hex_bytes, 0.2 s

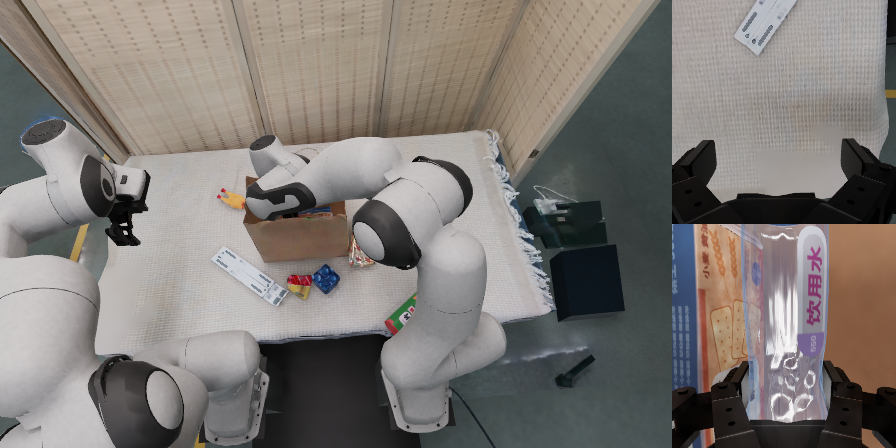R -133 1020 531, 16 96 -22, 8 -23 -97, 46. L -480 791 421, 1 100 0, 4 0 -100, 85. Camera 1132, -1 88 47, 100 1 0

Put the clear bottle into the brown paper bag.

7FF7FE80C800800800A45800800800800800800002
